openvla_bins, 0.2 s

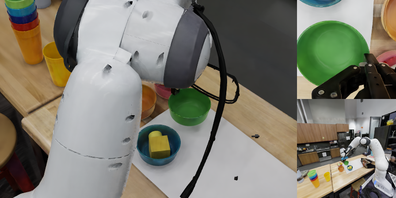R 75 -26 1234, 1 72 70, -66 -52 54, 3. Camera 965, 0 -70 -71

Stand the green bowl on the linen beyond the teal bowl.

129 134 133 128 128 128 0
